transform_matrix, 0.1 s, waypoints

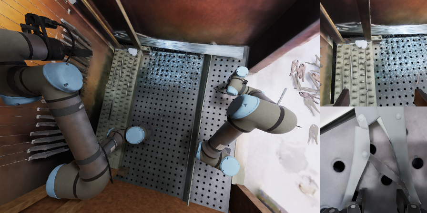R 614 -303 35, 0 -13 -99, -92 38 -5, 46. L 370 546 718, 48 0 -88, 2 -100 1, 87. Camera 186 61 1165, 7 17 -98, 27 -95 -14
right matrix: -0.384 -0.923 -0.002 0.614 -0.915 0.381 -0.131 -0.303 0.121 -0.048 -0.991 0.035; gripper: 0.046
left matrix: 0.878 0.019 0.479 0.370 0.019 -1.000 0.004 0.546 0.479 0.006 -0.878 0.718; gripper: 0.087

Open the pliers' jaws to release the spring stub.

right matrix: -0.414 -0.910 -0.002 0.619 -0.902 0.411 -0.129 -0.301 0.118 -0.052 -0.992 0.033; gripper: 0.065
